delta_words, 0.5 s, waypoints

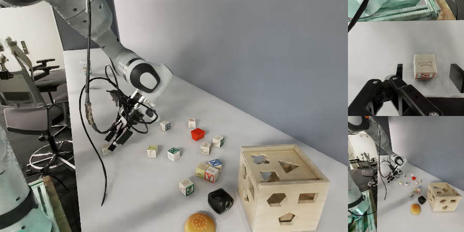R -264 437 687, -66 68 -31, -42 1 91, 67. Camera 471, -3 44 90, 100 6 0

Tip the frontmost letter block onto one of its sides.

R left 8 down 12 near 4 tipaway 1 tipright 1 close 12
